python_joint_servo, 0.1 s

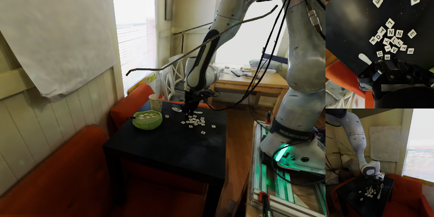R joints -23 26 2 -140 -3 167 7, 443 -169 12, 0 0 -100, 43 91 0, 35. Camera 181 659 518, 42 -78 -47, -88 -48 0
arm.servo_j([-0.408, 0.462, 0.039, -2.446, -0.046, 2.918, 0.122])
arm.gripper.move(0.035)

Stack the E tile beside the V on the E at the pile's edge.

arm.servo_j([-0.408, 0.454, 0.040, -2.454, -0.046, 2.915, 0.120])
